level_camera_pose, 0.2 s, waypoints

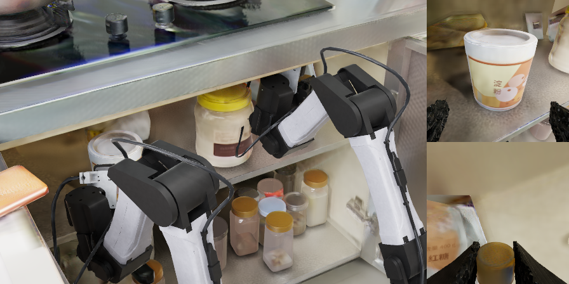R 192 707 1362, 55 -10 83, 83 2 -56, 33. L -214 785 1050, -1 12 99, 100 -2 1, 94. Camera 861, -1 54 84, 100 2 0
R548677590555490583583502444033 L447696512499512599600498501094

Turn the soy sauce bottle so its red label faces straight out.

R550678589559491580580500440064 L447696513500512599600499501094
